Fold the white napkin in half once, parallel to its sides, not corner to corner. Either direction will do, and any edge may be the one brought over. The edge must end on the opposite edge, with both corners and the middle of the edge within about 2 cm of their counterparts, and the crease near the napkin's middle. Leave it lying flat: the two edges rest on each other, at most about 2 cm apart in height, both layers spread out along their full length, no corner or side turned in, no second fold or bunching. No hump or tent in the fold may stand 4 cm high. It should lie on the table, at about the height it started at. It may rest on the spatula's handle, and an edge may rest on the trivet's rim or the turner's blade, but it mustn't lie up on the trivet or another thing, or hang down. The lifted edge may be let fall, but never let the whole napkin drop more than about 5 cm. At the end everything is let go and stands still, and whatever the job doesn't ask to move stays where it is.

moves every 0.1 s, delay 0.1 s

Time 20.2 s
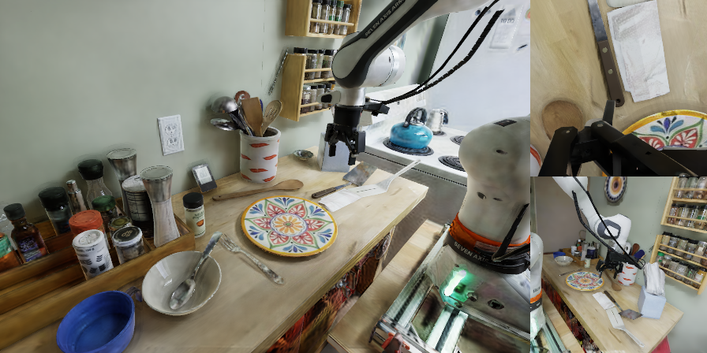C528 R564583433503599490540490409089e614456351

R500493507504501500500e634525589
R499493507504501500500e634525589
R499493506503501500500e633525589
R500494504e632525590
R500496503e631525591
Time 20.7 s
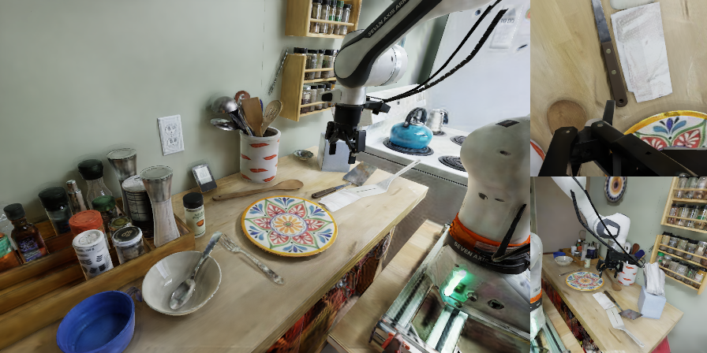C528 R564582434503600493540492409089e615456350

R501498502e631525592
R502499502e630525594
R503500501e630525595
R503501501e630525595
R502501501e629525595
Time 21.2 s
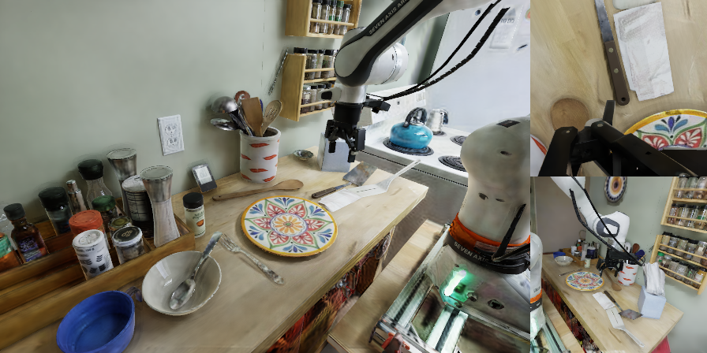C528 R564581434503600494540494409089e615456349

R502501501e629525595
R502501501e629525595
R502501501e629525595
R502500501e629525595
R502500501e629525595
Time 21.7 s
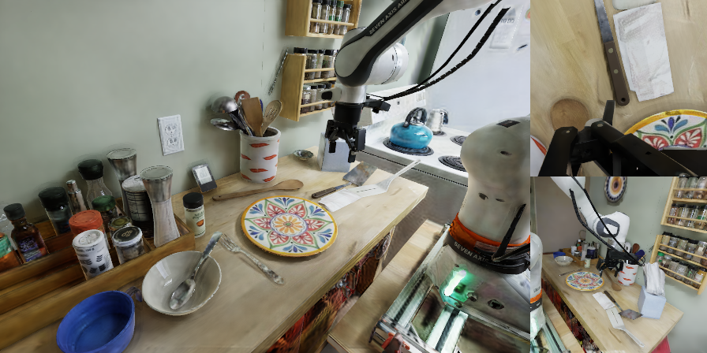C528 R564581434503600494540493408089e615456349

Re629525595
Re629525595
Re629525595
Re629525595
Re629525595
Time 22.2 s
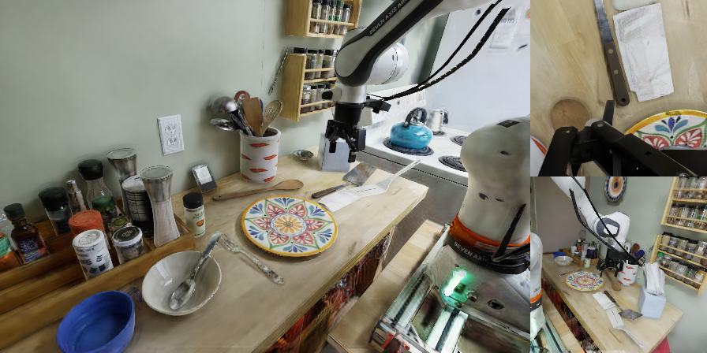C528 R564581434503600494539493408089e615456349

Re629525595
Re629525595
Re629525595
Re629525594
Re629525594
Re629525594
Re629525594
done
